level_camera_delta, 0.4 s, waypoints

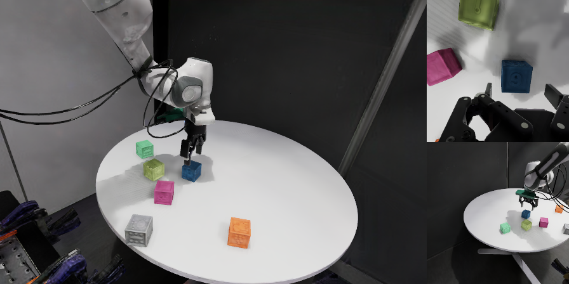R -27 437 701, 0 100 0, 39 0 92, 88. Camera 517, 5 45 89, 99 -11 0

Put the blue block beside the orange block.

R502543503500500500501
